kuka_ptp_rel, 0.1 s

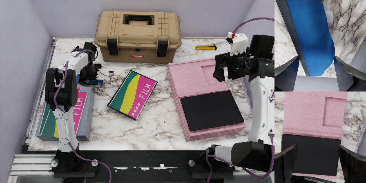R joints -12 75 88 -61 -17 -23, 311 -332 293, 67 16 -73, 28 -96 4, 82. L joints -6 124 95 -55 -1 88, 437 303 36, 10 3 -99, -99 7 -9, 65. Camera -156 25 960, 49 0 -87, 0 -100 0

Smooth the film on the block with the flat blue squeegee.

R: PTP_REL {A1 -0.88, A2 -0.24, A3 0.52, A4 -0.88, A5 -0.20, A6 0.86}
R: GRIP(85.2)
L: PTP_REL {A1 -0.05, A2 -0.03, A3 -0.56, A4 0.49, A5 -0.07, A6 -0.07}
L: GRIP(47.9)
